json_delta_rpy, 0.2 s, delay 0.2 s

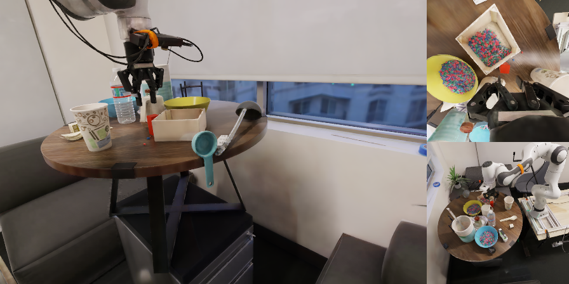R 507 -32 103, -2 0 -100, -100 6 2, 46. Camera 95 -598 223, 73 57 -37, 60 -80 -6

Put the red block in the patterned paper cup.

{"arm": {"position": {"x": -0.3, "y": -1.6, "z": -9.4}, "rotation": {"roll": -0.2, "pitch": 0.0, "yaw": -0.3}}}
